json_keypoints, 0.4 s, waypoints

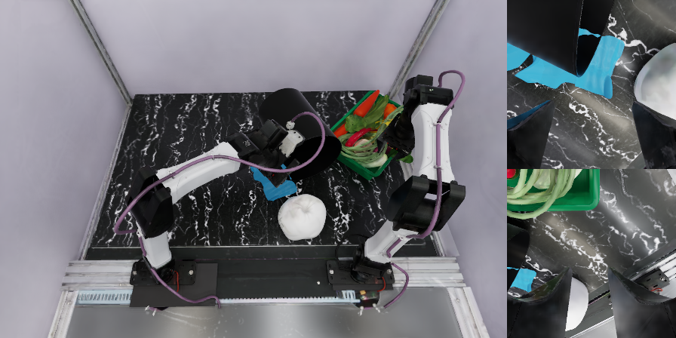R 300 -385 221, 19 -17 -97, -69 -73 -1, 39. L 284 -45 154, 36 -45 -81, -80 -60 -2, 85. Camera -183 8 936, 52 1 -86, 0 -100 -2
{"right": {"points": [277.6, -364.3, 336.8, 320.4, -363.2, 220.9, 279.8, -406.1, 220.5]}, "left": {"points": [240.6, 9.8, 251.4, 242.4, -76.5, 152.9, 325.9, -13.1, 154.8]}}

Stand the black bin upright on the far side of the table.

{"right": {"points": [277.7, -364.0, 336.6, 320.8, -363.3, 220.8, 280.3, -406.5, 220.6]}, "left": {"points": [240.1, 5.7, 254.0, 243.1, -80.0, 155.6, 324.8, -18.1, 157.6]}}
